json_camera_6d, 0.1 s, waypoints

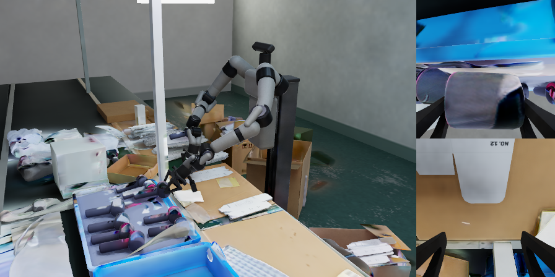R -102 155 1889, -25 95 21, 45 30 -84, 77. L -189 219 1623, -74 67 8, 23 36 -91, 65. Camera 869, 0 -94 -34
{"right": {"position": [-0.102, 0.155, 1.889], "rotation": [0.858, 0.117, 0.500, 0.448, 0.305, -0.840], "gripper": 0.077}, "left": {"position": [-0.189, 0.219, 1.623], "rotation": [0.639, 0.648, 0.414, 0.227, 0.356, -0.907], "gripper": 0.065}}

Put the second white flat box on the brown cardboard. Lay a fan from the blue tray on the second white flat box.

{"right": {"position": [-0.101, 0.155, 1.890], "rotation": [0.861, 0.112, 0.496, 0.443, 0.313, -0.840], "gripper": 0.078}, "left": {"position": [-0.168, 0.169, 1.595], "rotation": [0.627, 0.664, 0.407, 0.231, 0.341, -0.911], "gripper": 0.059}}
